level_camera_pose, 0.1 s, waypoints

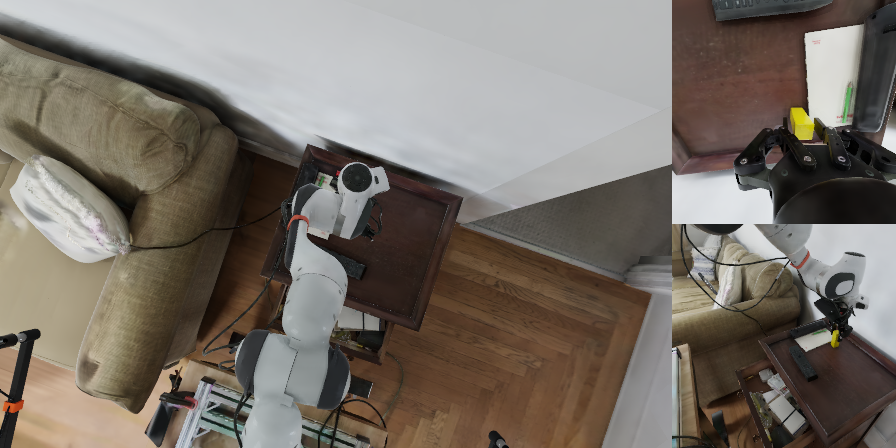R 49 1411 192, 0 100 0, -88 0 48, 51. Camera 1470, 0 100 8, 100 0 0
R512853298500600500412500548051

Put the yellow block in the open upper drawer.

R513855299500600500412500548050
